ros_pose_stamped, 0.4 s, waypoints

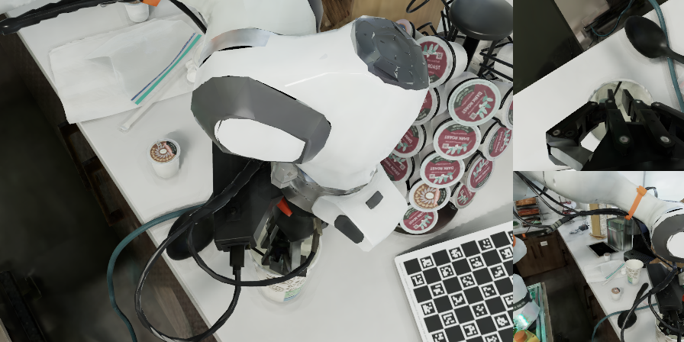R 435 -424 94, -19 14 -97, 56 83 1, 19. Camera 242 -663 719, 33 46 -83, 81 -59 -1
pose: {position: {x: 0.4352, y: -0.4242, z: 0.0937}, orientation: {x: -0.288, y: -0.950, z: -0.041, w: 0.110}}
gripper: {position: 0.0186}

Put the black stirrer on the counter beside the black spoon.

pose: {position: {x: 0.4318, y: -0.4241, z: 0.0869}, orientation: {x: -0.300, y: -0.948, z: -0.030, w: 0.103}}
gripper: {position: 0.0003}
